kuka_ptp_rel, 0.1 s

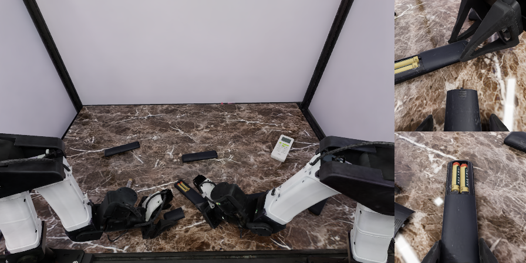R joints 74 109 37 31 17 13, 190 -20 13, 52 59 -61, 75 -67 0, 37. L joints -65 105 13 62 0 1, 147 79 12, 36 -79 -50, -91 -41 0, 57. Camera -174 -20 663, 73 3 -68, 4 -100 -1

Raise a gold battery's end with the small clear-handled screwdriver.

R: GRIP(0.0)
L: PTP_REL {A1 1.41, A2 -5.71, A3 0.60, A4 -8.61, A5 0.74, A6 -0.49}
L: GRIP(58.0)
